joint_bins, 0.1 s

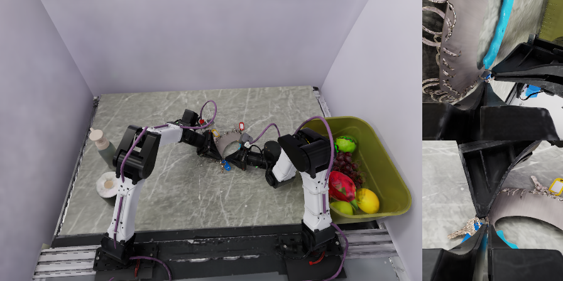R joints 18 124 33 80 -48 -7, 349 -64 35, 40 91 -14, 91 -40 -1, 3. L joints -26 135 90 -19 51 -30, 361 -29 31, -9 -83 -55, -11 -54 83, 2. Camera -141 19 881, 57 -2 -82, -6 -100 -2

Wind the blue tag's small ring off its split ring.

128 129 128 128 128 128 0 128 128 128 128 128 128 0
